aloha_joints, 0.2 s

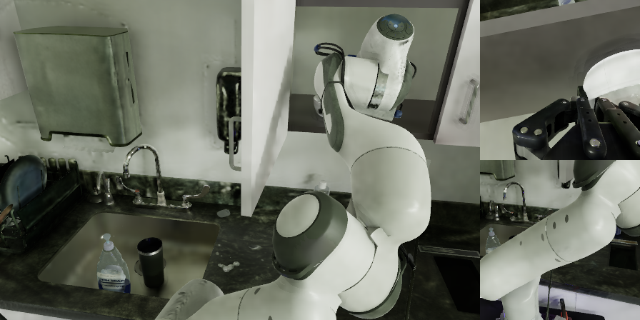R joints 71 -53 -71 -88 -45 120 6, 593 -385 520, 73 -1 -69, 20 96 20, 9. Camera -404 -139 835, 89 7 -45, 7 -100 0
[1.244, -0.927, -1.237, -1.530, -0.788, 2.091, 0.099, 0.11]

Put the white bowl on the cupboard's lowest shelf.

[1.246, -0.967, -1.228, -1.529, -0.817, 2.099, 0.107, 0.35]
